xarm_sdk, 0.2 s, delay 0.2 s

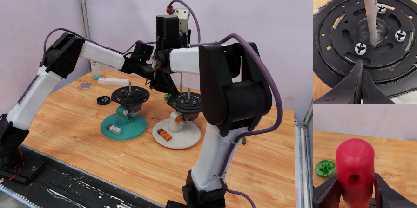R 408 -132 314, 100 -3 -8, -2 -100 5, 28. L 414 -110 152, -23 -96 -13, -97 24 -2, 0. Camera -369 -308 585, 81 28 -52, 33 -94 1
right.set_servo_cartesian([408.4, -131.8, 313.8, 145.0, -84.5, 33.6])
right.set_gripper_position(275)
left.set_servo_cartesian([414.4, -110.0, 151.8, -170.0, -82.3, -113.8])
left.set_gripper_position(0)

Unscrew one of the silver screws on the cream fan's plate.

right.set_servo_cartesian([408.3, -145.8, 327.9, 189.4, -88.8, -36.2])
right.set_gripper_position(0)
left.set_servo_cartesian([414.6, -110.1, 151.9, -170.2, -82.3, -113.6])
